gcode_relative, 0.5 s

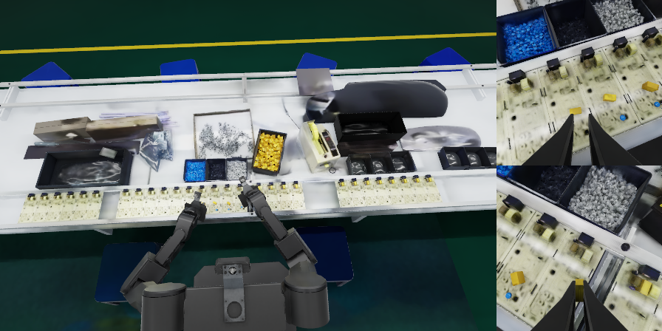R 466 -46 116, 50 29 -82, 47 -88 -2, 8. L 420 162 126, 65 -24 -72, -35 -94 -1, 15. Camera 37 -40 1329, 43 -2 -90, -6 -100 0

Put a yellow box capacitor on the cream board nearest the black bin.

T1 G91 G1 X-26.7 Y21.4 Z-18.4 A-0.3 B-0.6 C2.6 S0.0
T2 G91 G1 X5.6 Y63.3 Z6.8 A-1.3 B-2.3 C6.3 S14.4
